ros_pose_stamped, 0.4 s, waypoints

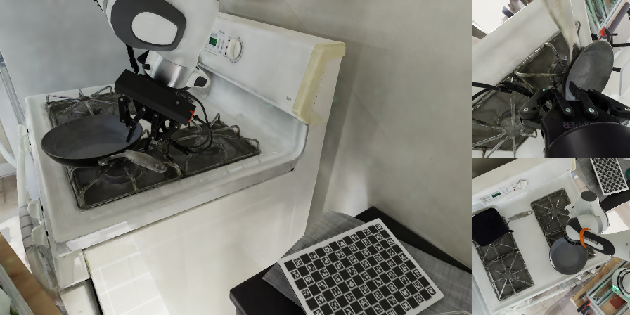R 394 80 69, -25 36 -90, -52 73 44, 39. Camera 70 -466 410, 66 53 -53, 65 -76 4
pose: {position: {x: 0.3942, y: 0.0796, z: 0.0695}, orientation: {x: 0.298, y: -0.928, z: -0.216, w: 0.067}}
gripper: {position: 0.0391}

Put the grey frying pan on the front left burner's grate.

pose: {position: {x: 0.3895, y: 0.0828, z: 0.0651}, orientation: {x: 0.300, y: -0.927, z: -0.214, w: 0.067}}
gripper: {position: 0.0356}
